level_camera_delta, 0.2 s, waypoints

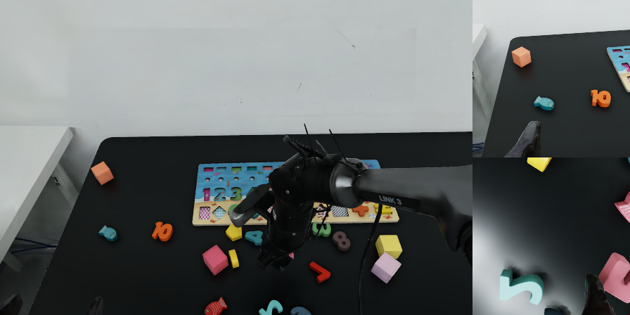R 59 580 290, -1 100 -2, 67 2 74, 37. L -249 431 151, 4 33 94, 100 4 -6, 100. Camera 642, -4 73 68, 100 5 0

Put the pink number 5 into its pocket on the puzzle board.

R505497512502526499463
